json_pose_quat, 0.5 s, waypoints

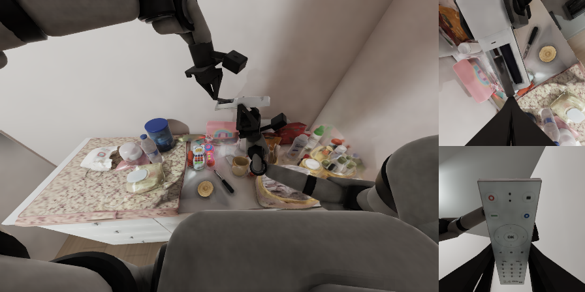R 419 -8 417, 5 43 90, 97 -25 7, 37. L 448 75 427, 2 -23 -97, -82 55 -15, 0. Base. Camera 65 60 604, 70 0 -72, 0 -100 1
{"right": {"position": [0.419, -0.008, 0.417], "rotation": [0.592, -0.154, -0.160, -0.775], "gripper": 0.037}, "left": {"position": [0.448, 0.075, 0.427], "rotation": [0.043, 0.459, -0.880, 0.109], "gripper": 0.000}, "base": [0.000, 0.000, 0.000]}

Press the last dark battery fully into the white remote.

{"right": {"position": [0.419, -0.009, 0.418], "rotation": [0.591, -0.156, -0.159, -0.775], "gripper": 0.000}, "left": {"position": [0.445, 0.067, 0.429], "rotation": [0.047, 0.462, -0.879, 0.107]}}
